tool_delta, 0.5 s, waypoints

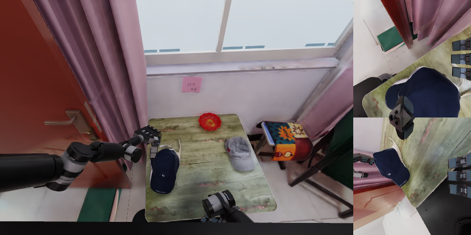R 163 978 237, -66 25 71, 38 -71 60, 110, tips -112 -42 143, -155 -167 133, -131 -189 133, -105 -208 125. L -163 933 533, -23 85 -48, -26 42 87, 114, tips -111 41 144, -162 175 129, -136 197 129, -109 216 121. Base. Camera 1128, 0 75 66, 100 0 0

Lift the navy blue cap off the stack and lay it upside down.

R497496501500501499499t500500500i500500500m499499500r500500500 L493509514499500499500t500500500i500499500m501499500r500499500 B500500500
